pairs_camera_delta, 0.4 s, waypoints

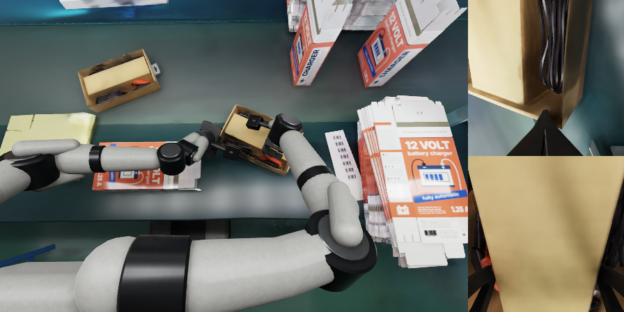R 143 -43 764, 0 27 96, 43 -87 24, 89. L -52 -62 760, 35 -15 93, -36 89 27, 0. Camera 788, -1 -26 -96

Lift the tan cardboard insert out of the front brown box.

R: position x=+1 y=+1 z=+3 rotation rx=+0.5 ry=+0.3 rz=-0.6 grip=-18 | L: position x=-2 y=+3 z=+6 rotation rx=-0.7 ry=-0.5 rz=+0.1
